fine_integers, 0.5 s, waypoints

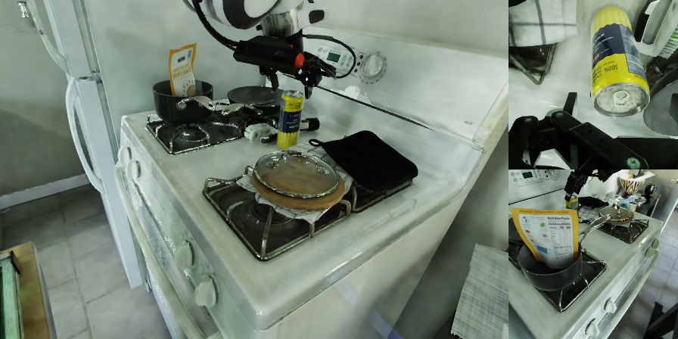R 723 109 149, 44 14 -89, -29 96 0, 88. Camera 222 -372 353, 54 65 -53, 79 -61 5
72309,10856,14883,-3909,26408,1002,8796

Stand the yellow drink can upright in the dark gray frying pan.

72824,10938,12171,-3886,26253,1049,8798
